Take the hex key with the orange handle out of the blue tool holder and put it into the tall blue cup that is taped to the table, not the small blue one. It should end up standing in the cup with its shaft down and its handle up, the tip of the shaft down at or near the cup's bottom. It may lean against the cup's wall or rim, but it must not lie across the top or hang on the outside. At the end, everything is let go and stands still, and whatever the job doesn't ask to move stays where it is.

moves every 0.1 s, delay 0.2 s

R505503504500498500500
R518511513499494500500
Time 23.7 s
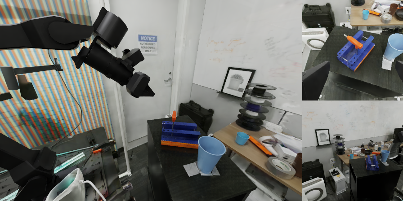C524 R495531338567563539549502413086

R533524523498489500500
R545536530499485501500
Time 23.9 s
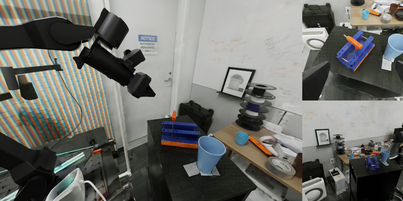C524 R499535341565564542553501415086

R550545531499483500500
R548549527500483499500
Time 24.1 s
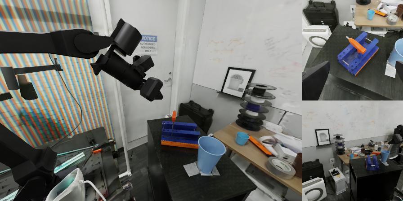C524 R509543347559565548562502421086

R542549522501484498500
R531542516501486498500
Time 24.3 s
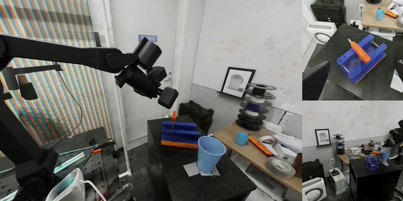C524 R518553352553564555571502429086

R518527509501491498500
R508510503501496499500
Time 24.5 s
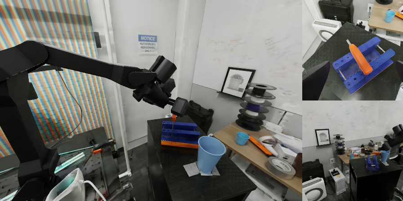C524 R524562354549563560576501436086

R502501502
R500499501
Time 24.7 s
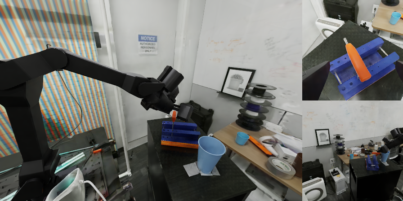C524 R525563355548563561578501437086

hold
hold
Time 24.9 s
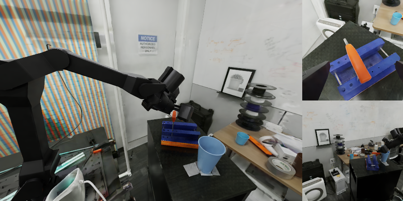C524 R525563355548563561578501437086

hold
R501505503500500500494
R502509505500501500494
R502512506500501500491
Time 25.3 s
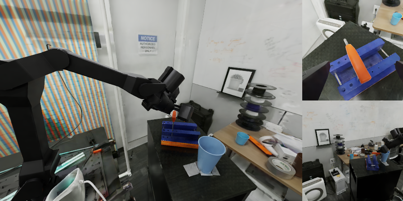C524 R525563355548563561578501437082

R503512506500500500495
R503512505499500500487
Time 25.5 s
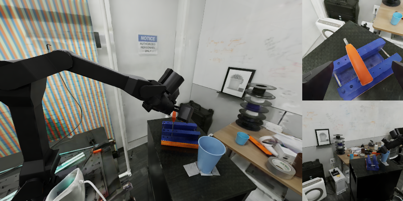C524 R525566357549563561578501437077

R503511505
R503510504500500500488
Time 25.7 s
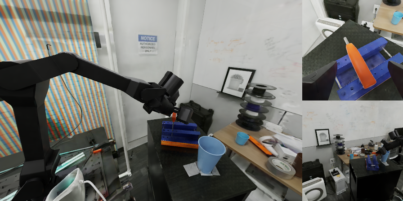C524 R526569358549563561578501437063

R502509504
R502507502500500500489
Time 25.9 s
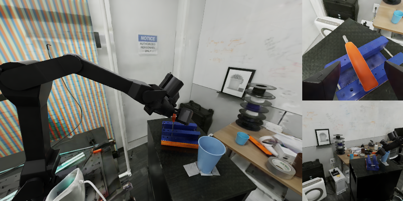C524 R526570359549563561578501437061

R501504501
R500502501500500501460
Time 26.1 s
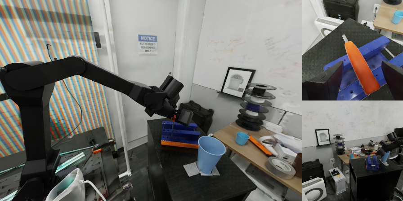C524 R527571359549563561578501437054

R500501500500500501460
R500500500500500500464
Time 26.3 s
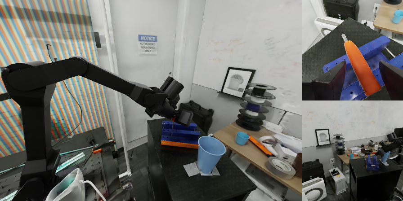C524 R527572359548563561578501437036

R500501500500500500485
R500500500500500500486
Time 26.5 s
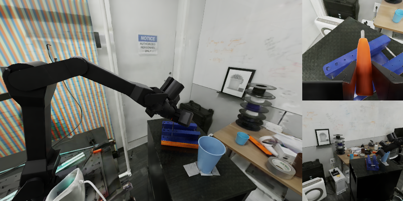C524 R527572359548563561578501437015

R500500500500500500486
R500500500500500500486
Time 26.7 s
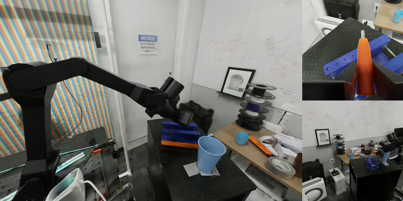C524 R527572359548563561578501437015

R500496500
R500492500
R500485501
R500479501
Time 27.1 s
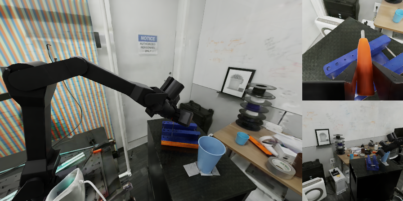C524 R527570359548563561578501437015

R500474500
R501471500
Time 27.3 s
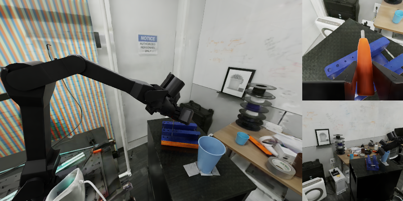C524 R527567359548563561578501437015

R501470500
R500469501
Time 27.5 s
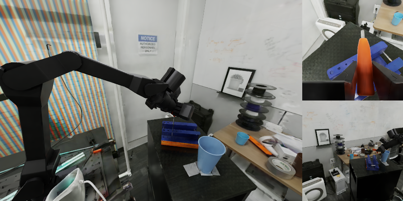C524 R527562360548563561578501437015

R500471501
R500473500
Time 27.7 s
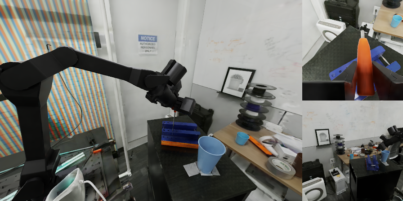C524 R528554360548563561578501437015

R504474496500501500490
R507473491500503500490
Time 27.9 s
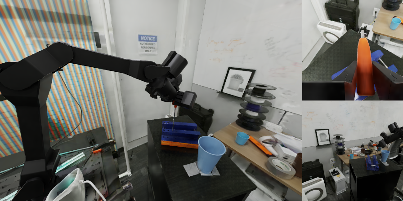C524 R528549360548563561578501437015

R514474482500505500490
R519475476500506500490
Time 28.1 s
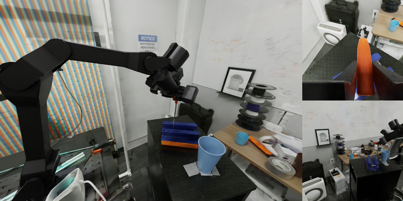C524 R530543358549563560576501435015

R523476473500507500490
R522477473500507500490
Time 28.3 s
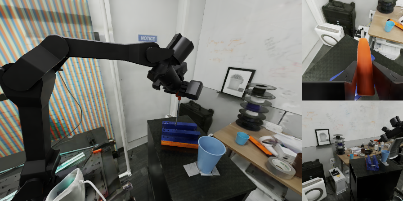C524 R534538352552563557573501432015

R512486484500504500490
R504495495
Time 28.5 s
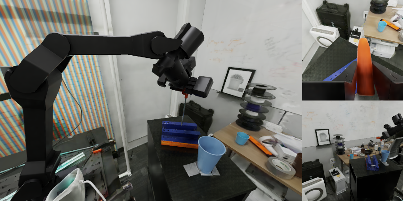C524 R538535349554563555570501429015

hold
hold
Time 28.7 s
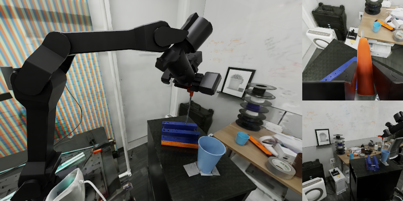C524 R539534347555563554569501428015

hold
hold
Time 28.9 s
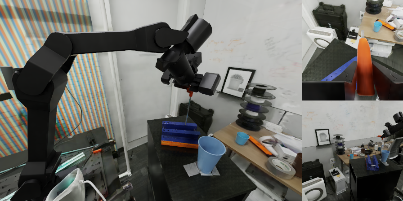C524 R539534347555563554570501428015

R506500494500502500490
R522499479500507500490
R539499459500512500490
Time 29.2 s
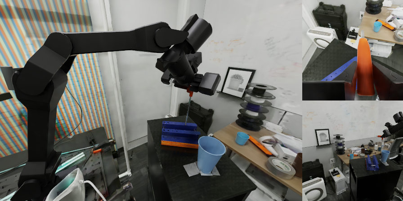C524 R539534347555563554569501428015

R546500445500515500490
R541501446500514499490
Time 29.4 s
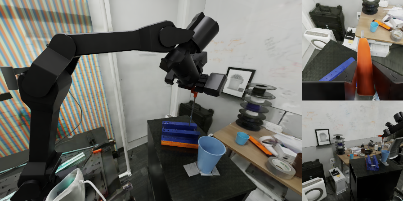C524 R549534337561563548561501421015

R526501463500509500490
R511500484500504500490
